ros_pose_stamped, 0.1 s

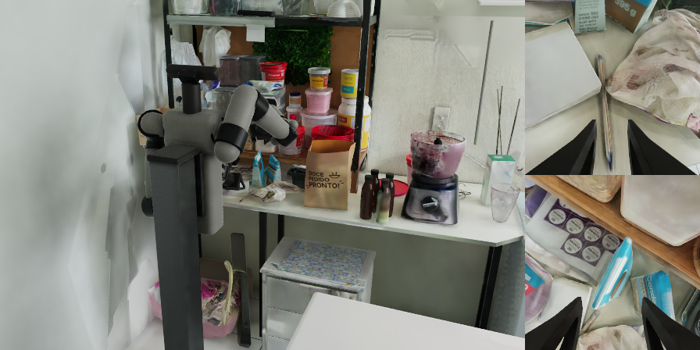R 640 26 218, 47 35 -81, 59 -81 0, 48. L 470 40 65, 78 -23 -58, -17 -97 17, 25. Base. Camera -1315 -800 838, 87 36 -34, 38 -92 0
right_pose: {position: {x: 0.6402, y: 0.0258, z: 0.2185}, orientation: {x: -0.904, y: -0.295, z: -0.294, w: 0.096}}
right_gripper: {position: 0.0478}
left_pose: {position: {x: 0.4701, y: 0.0403, z: 0.0649}, orientation: {x: 0.889, y: -0.037, z: 0.443, w: 0.112}}
left_gripper: {position: 0.0247}
base: {forward: 0.0000, left: 0.0000, turn_left: 0.000}

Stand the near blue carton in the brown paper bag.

right_pose: {position: {x: 0.6480, y: 0.0345, z: 0.2118}, orientation: {x: -0.907, y: -0.282, z: -0.298, w: 0.089}}
left_pose: {position: {x: 0.4701, y: 0.0403, z: 0.0649}, orientation: {x: 0.889, y: -0.038, z: 0.443, w: 0.112}}
left_gripper: {position: 0.0260}
